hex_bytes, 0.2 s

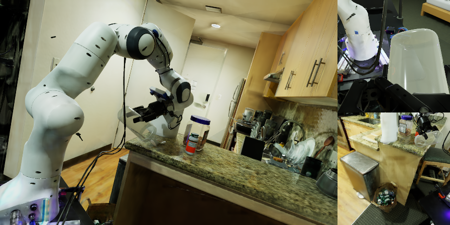R -126 221 986, -75 45 -49, -55 0 84, 82. Camera 341, 4 15 99, 97 -26 0

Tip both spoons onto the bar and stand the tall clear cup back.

7FF81880A8007F3801838
